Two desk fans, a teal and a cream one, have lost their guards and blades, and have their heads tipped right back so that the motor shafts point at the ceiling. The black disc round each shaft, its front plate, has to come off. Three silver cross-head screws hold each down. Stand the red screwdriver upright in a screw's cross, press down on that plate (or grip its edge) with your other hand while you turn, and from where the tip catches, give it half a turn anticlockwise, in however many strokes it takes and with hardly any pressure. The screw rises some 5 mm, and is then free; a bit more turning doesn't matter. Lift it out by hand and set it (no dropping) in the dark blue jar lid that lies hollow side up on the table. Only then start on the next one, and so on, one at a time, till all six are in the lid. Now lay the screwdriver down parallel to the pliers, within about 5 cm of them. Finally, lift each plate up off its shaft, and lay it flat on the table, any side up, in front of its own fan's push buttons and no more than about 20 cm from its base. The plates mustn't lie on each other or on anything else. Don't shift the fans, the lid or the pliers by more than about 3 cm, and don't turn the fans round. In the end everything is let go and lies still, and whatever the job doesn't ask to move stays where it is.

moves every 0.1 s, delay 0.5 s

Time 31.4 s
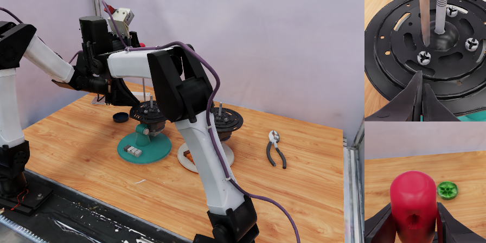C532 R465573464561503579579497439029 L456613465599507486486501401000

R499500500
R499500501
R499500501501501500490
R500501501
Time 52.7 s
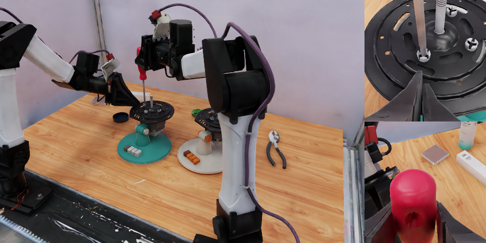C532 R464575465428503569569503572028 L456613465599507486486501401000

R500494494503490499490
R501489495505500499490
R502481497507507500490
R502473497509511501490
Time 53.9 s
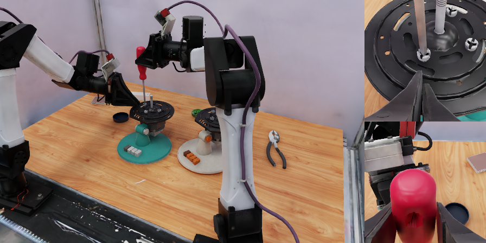C532 R464575465411503546546503589028 L456613465599507486486501401000

R503436494507503501490
R502440493510502502490
R501449493511502503490
R501452493512502503490
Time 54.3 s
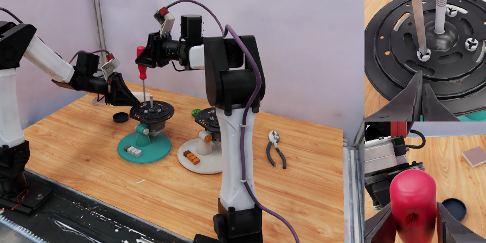C532 R464575466414508551551506586029 L456613465599507486486501401000

R501449495514502503490
R501447495515501504490
R501448495515501504490
R500454494514501503490
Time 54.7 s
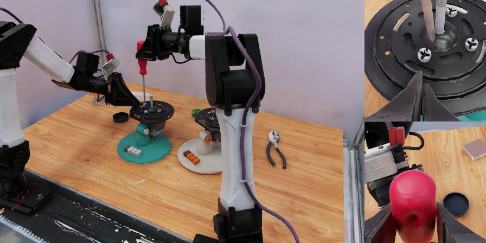C532 R465572466415513551552511585028 L456613465599507486486501401000

R500465495511500503490
R499482498506500502490
R498500502
R498512504
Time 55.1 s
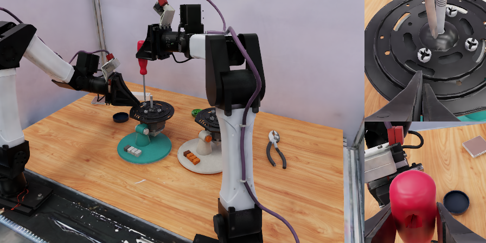C532 R465566465415509552553508584028 L456613465599507486486501401000

R498515504496500499490
R499515504496500499490
R499514504496500499490
R499514504496500499490
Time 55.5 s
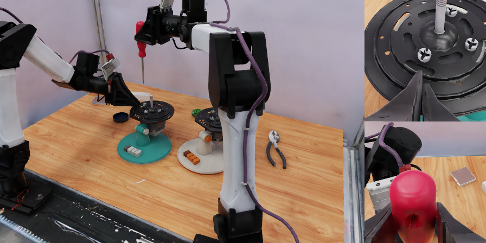C532 R465555464415501553553499585028 L456613465599507486486501401000

R500514504496500499490
R500512503497500499490
R500509502
R500505500
R501503499
R501503499
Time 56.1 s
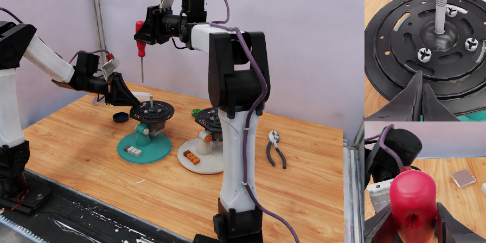C532 R465557464415502553553500585028 L456613465599507486486501401000

R500503499
R500503499
R501502500
hold
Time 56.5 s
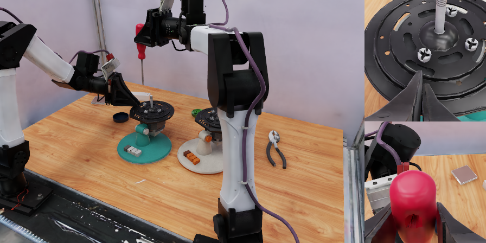C532 R465558465415503553553501585028 L456613465599507486486501401000

hold
hold
hold
R502499492500508500490 L500486500
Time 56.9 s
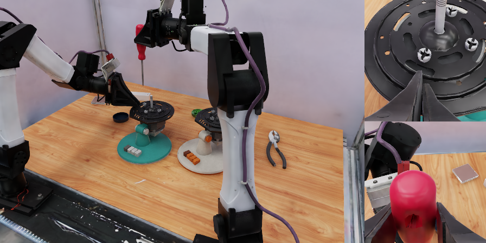C532 R465559465415504553553502585028 L456613465599507486486501401000

R504498484500517500490 L500472501499500501500
R507495477501524500490 L500464501
R508475472506528501490 L501457502
R511460473511530502490 L502465505507497504518
R515460477511532502490 L504473509513495509518
R517468481509533502490 L506478511516493514525
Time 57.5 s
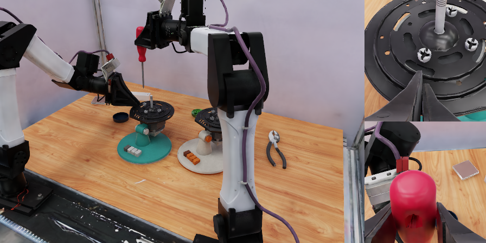C532 R465565464418508557557506582028 L455613465599508486486498401000

R519475483507534502490 L507480512517492518511
R520479483506535503490 L507471513518491519507
R522479482506535503490 L506462515518490520500
R523478481506535503490 L505455516518490520500
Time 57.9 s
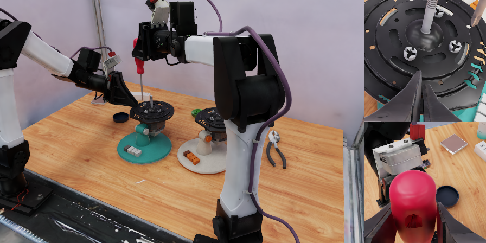C532 R464564453433511574574503567028 L454611462598514485487484402017

R525478480506536504490 L505452516517490520500
R524479487505528504490 L505456516516490519500
R522482494505520504490 L506461514515490519500
R521483501504513505490 L508476514514492513500
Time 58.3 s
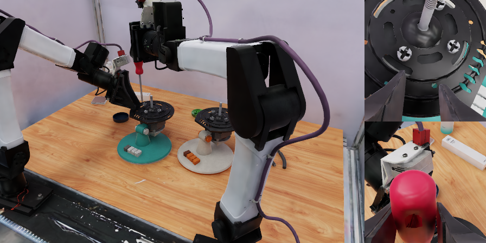C532 R464563445456510589590499544028 L457611460593534489495483402026

R516484501504508505490 L509487515512493508500
R511483500504505505490 L509496517511494504500
R508483499504503505490 L511495520511495500500
R506484498504502505490 L513490519512496498500
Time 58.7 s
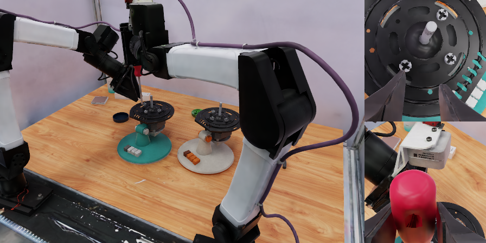C532 R465562439478508597597497523028 L459602460584554496503489401026

R504486499504501504490 L515487519512497496500
R502490500503501503490 L516486519513497495500
R500496501 L517486520513498495500
L517486521514498494500
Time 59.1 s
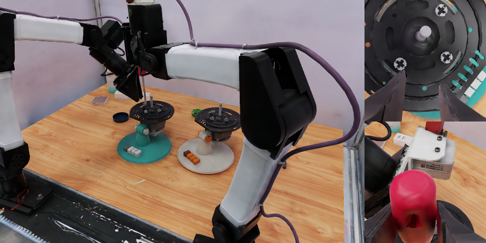C532 R468561439484508598599497517028 L460605459577564499508489401026

R499502501 L517482522514498493500
R499503501 L516480523514498493500
R499503501 L515477522514498492500
R499503501 L514477522514499492500
